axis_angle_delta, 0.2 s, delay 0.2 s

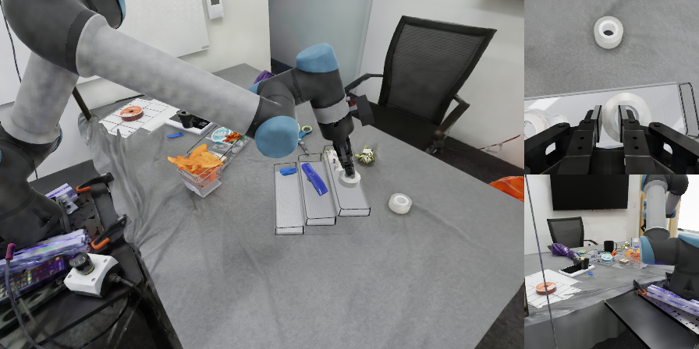R 732 -406 141, 24 -28 -93, -68 -74 5, 17. Camera 264 -727 611, 40 62 -67, 81 -58 -6

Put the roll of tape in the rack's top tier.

position: -0.1 0.3 -2.4; rotation: 0.59 0.79 0.13 0.3; gripper: 0.0
